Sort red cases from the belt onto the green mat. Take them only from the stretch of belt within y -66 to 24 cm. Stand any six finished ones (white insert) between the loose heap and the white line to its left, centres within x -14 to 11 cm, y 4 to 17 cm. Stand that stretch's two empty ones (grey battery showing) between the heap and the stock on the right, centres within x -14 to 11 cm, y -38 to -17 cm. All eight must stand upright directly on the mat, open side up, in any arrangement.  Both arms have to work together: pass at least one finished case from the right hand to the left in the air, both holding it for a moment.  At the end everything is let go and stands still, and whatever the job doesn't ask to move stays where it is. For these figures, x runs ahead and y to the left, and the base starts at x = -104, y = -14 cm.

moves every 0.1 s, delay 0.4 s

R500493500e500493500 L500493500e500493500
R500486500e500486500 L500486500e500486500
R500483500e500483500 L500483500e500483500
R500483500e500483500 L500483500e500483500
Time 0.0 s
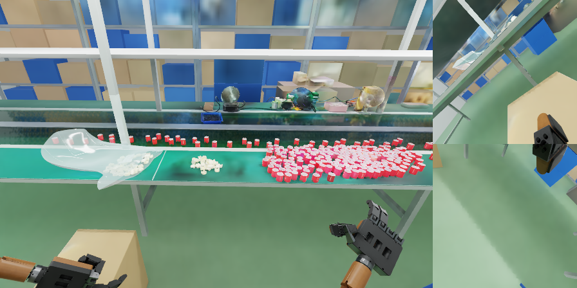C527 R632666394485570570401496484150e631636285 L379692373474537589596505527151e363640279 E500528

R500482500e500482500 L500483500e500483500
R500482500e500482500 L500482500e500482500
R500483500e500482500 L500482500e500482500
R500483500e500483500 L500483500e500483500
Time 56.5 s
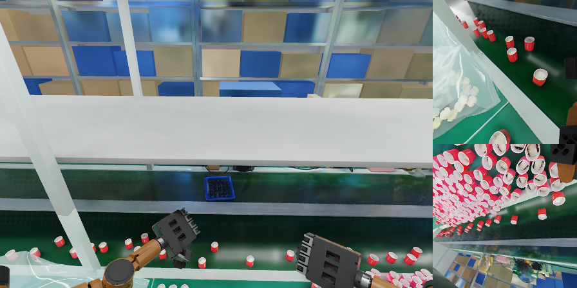C527 R586678362549575544539527412047e671626266 L458692389461591512505489599010e377637295 E500528

L498502441500497500500e498503448
L497504445499497500500
L498504450499498500500
L498512461500498500500
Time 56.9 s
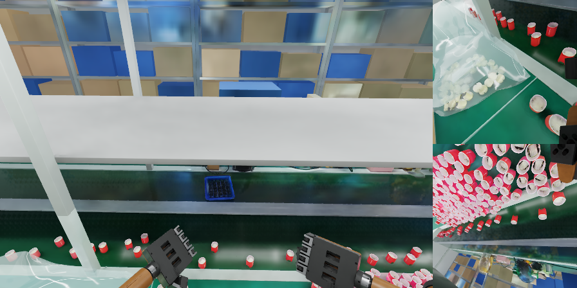C527 R586678361549575544539527412047e671626267 L457691364461592510501490599010e374642276 E500528

L498518471
L498520486
L499522498
L499516501
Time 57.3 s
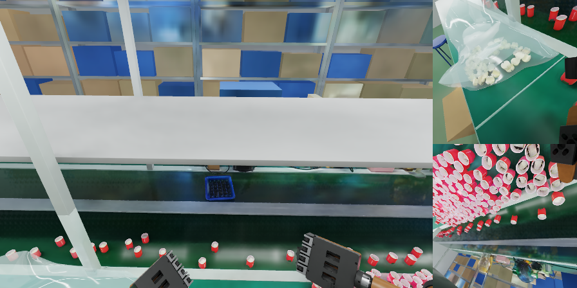C527 R586678362549575544539527412047e671626267 L456693341461592508497490599010e372642260 E500528

L499509501
L499504500
hold
hold
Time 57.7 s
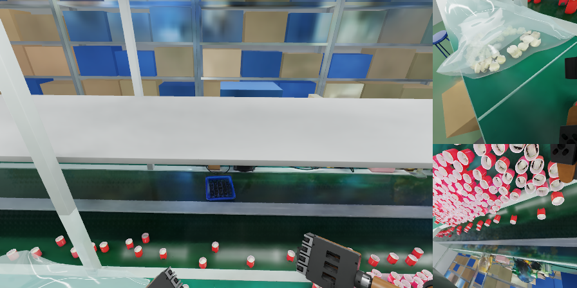C527 R586678361549575544539527412047e671626266 L456702336462592507496490599010e371642261 E500528

hold
L500499499500499500524
L500499499500499500524
L500499499500500500521
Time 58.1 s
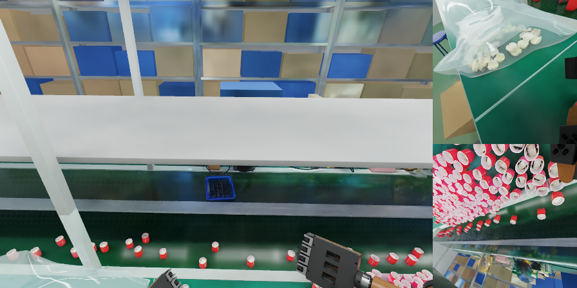C527 R586678361549575544539527412047e671626266 L456704336461592508496490599010e371642262 E500528

L500499498500500500514
L500489498
L500479499
L505471507
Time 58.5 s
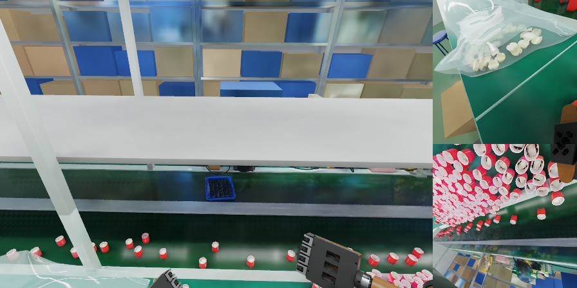C527 R586678361549575544539527412047e671626266 L456704335461592508496490599039e371642261 E500528

L510465514500501500500
L520478528
L528493541499501499500
L530497546500502499500
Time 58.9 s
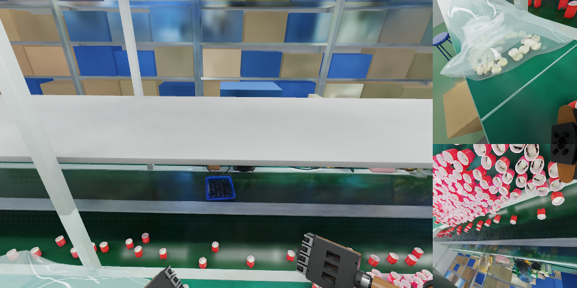C527 R586678361549575544539527412047e671626266 L456697336460591508496490599047e372642259 E500528

L530500546500502499500
L530501546
L530501546501502500500
L527500542e523485545
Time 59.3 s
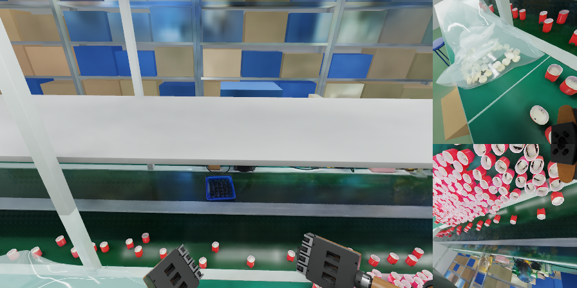C527 R586678361549575544539527412047e671626266 L466690350461592509499490600047e382641265 E500528

L524499538501502501500
L519499528
L512498520
L506498510
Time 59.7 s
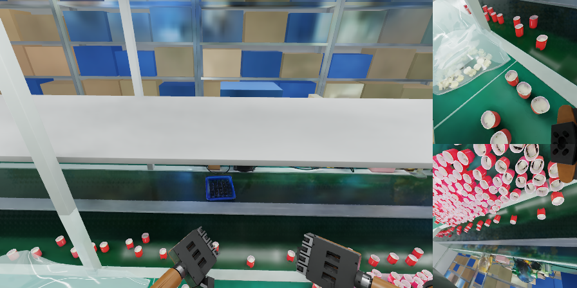C527 R586678361549575544539527412047e671626266 L479692369462592510502490600047e394638282 E500528

L502499502
hold
hold
hold
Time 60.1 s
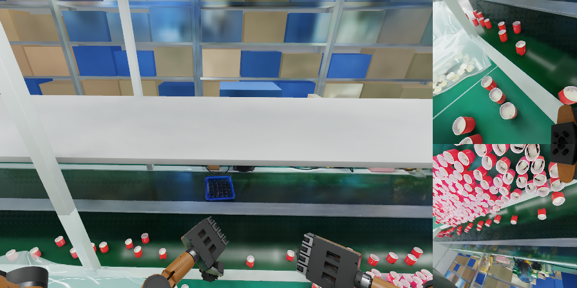C527 R586678361549575544538527412047e671626266 L486692381461592511504490599047e401632295 E500528

L495504508499501499500
L490508517
L491515516
L495521511
L497518506
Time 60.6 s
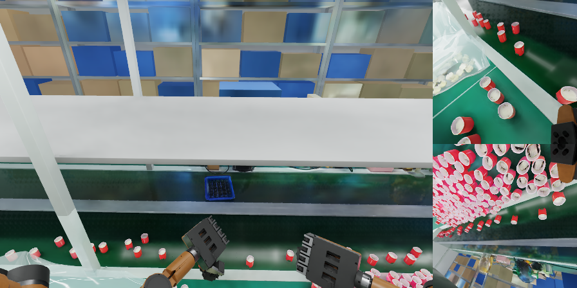C527 R586678361549575544539527412047e671626266 L485693381462592511505490599047e401631296 E500528

L499515503
L500511501
L500507501
L500504500500500500480
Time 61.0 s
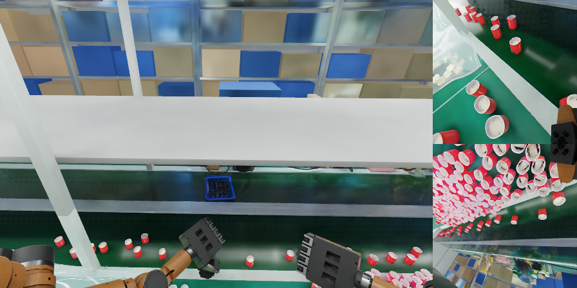C527 R586678361549575544539527412047e671626266 L482701386463592510505491599047e400627304 E500528

L500500500500501500480
L501499499500500500483
L500499500500500500486
L500499499
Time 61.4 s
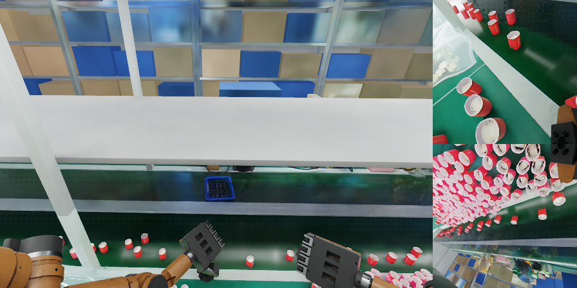C527 R586678361549575544539527412047e671626266 L482705387462592511505491599039e403624307 E500528

L500498500
L501487500
L500476500
L492473486500492499500
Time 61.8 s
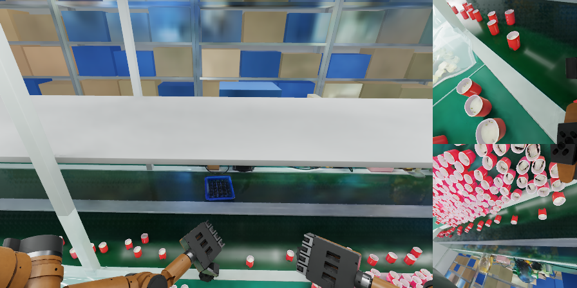C527 R586678361549575544539527412047e671626266 L482705387462592511506491599011e402625306 E500528

L484470474500484499500
L476486459497480497500
L470498451498478498500
L468501450499482499500
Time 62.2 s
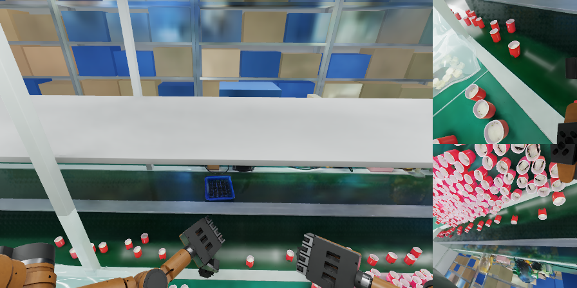C527 R586678361549575544539527412047e671626266 L481697386461591512504489599011e400629301 E500528

L469502450499487499500
L467501451499494500500
L467501451
L467504454499504500500e450509476
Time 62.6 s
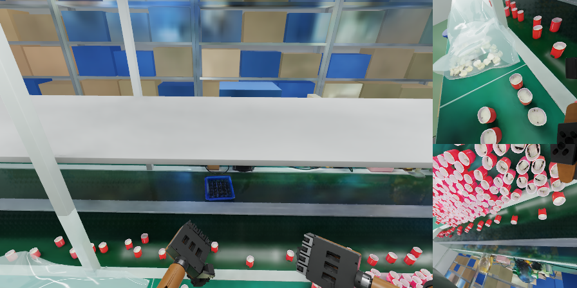C527 R586678361549575544539527412047e671626266 L467691367461592498471490595011e400637276 E500528

L470505457500508500500e444506484
L476511467500507500500
L481518475500505500500
L490521487500503500500
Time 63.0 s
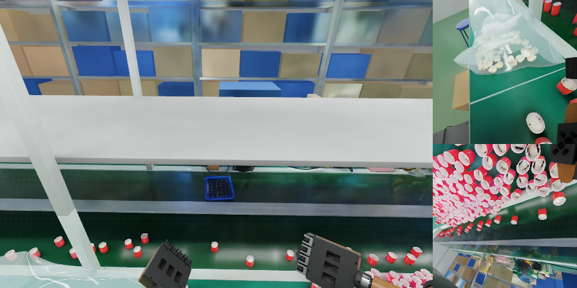C527 R586678361549575544539527412047e671626267 L454691348461592495467490594011e390640262 E500528

L497523497
L500516500
L500510501
L500505501
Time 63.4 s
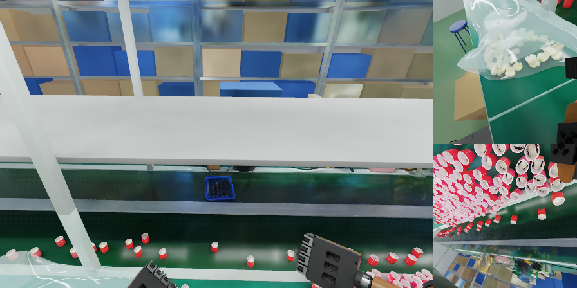C527 R585678362549575544539527412047e671626267 L445698335461592499475491596011e372641258 E500528

hold
hold
hold
L500500499500500500523
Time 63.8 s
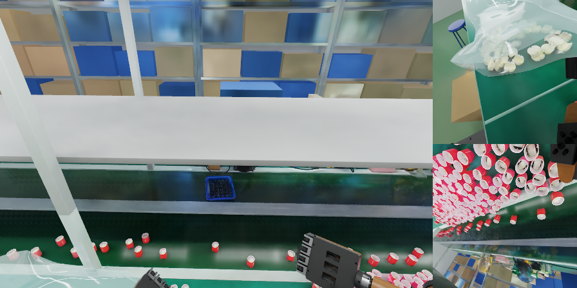C527 R586678361549575544539527412047e671626266 L445704335461592499476491597011e372642260 E500528

L500500498500500500523
L501499498500500500520
L501499498500500500514
L500489499
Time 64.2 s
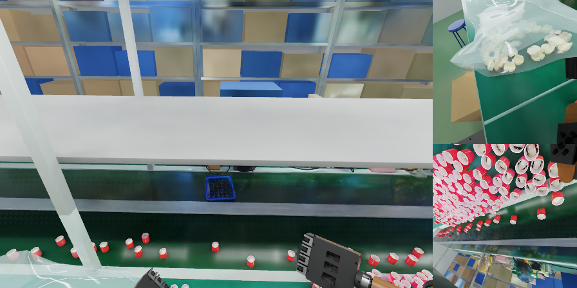C527 R586678361549575544539527412047e671626266 L445704335461592499476490596027e372642260 E500528

L500478499
L498466503
L495457507
L487464516
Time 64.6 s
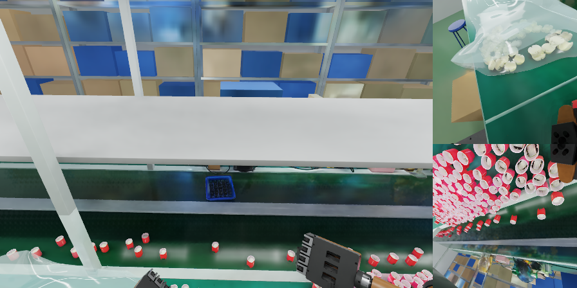C527 R586678361549575544539527412047e671626266 L445702335460592499476490596048e372642259 E500528

L481473525
L484481521
L489487515
L494494508
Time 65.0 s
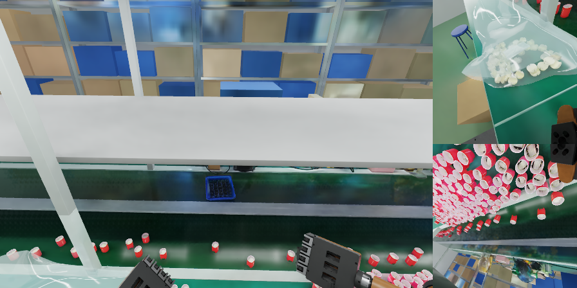C527 R586678361549575544539527412047e671626266 L443687338460592499476490597047e370641256 E500528

L499499501
hold
hold
hold
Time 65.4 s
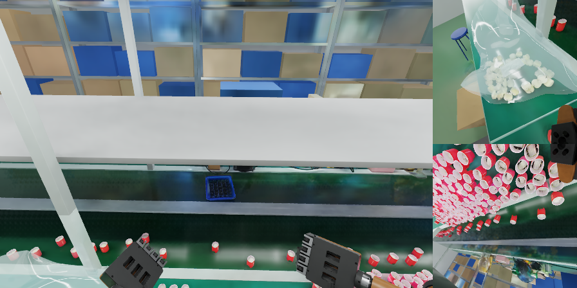C527 R586678361549575544539527412047e671626266 L436680345461592499476490597047e367641258 E500528

hold
hold
hold
hold
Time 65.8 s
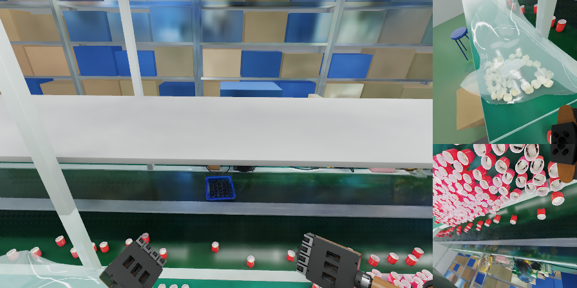C527 R586678361549575544539527412047e671626266 L436680346461592499476490596047e366641258 E500528

hold
hold
hold
hold
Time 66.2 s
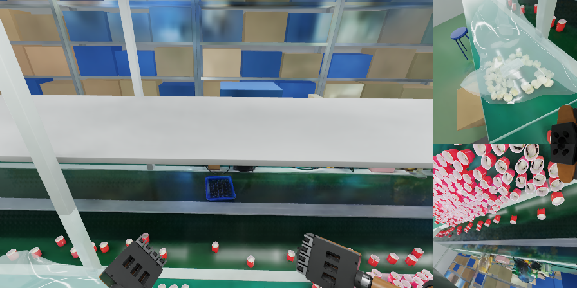C527 R586678361549575544539527412047e671626266 L436680346461592499476490596047e366641258 E500528

hold
hold
hold
hold
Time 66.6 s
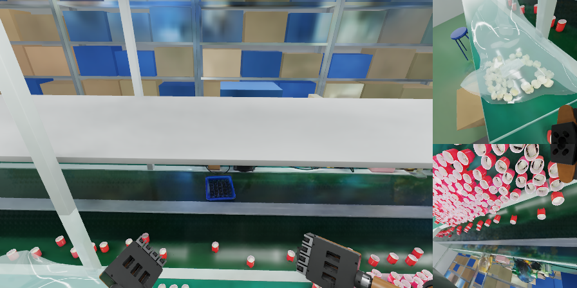C527 R586678361549575544539527412047e671626266 L436680346461592499476490596047e366641258 E500528

done
